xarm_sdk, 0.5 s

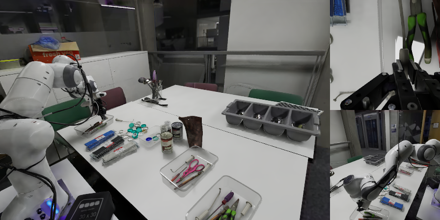R 510 488 67, 5 -25 -97, -24 94 -25, 14. Camera 27 -674 627, 65 64 -41, 68 -73 -7
arm.set_servo_cartesian([510.0, 488.1, 67.5, -165.3, -0.9, -165.7])
arm.set_gripper_position(136)

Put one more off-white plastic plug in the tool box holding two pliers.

arm.set_servo_cartesian([515.0, 487.1, 46.2, -165.0, -0.4, -166.3])
arm.set_gripper_position(3)
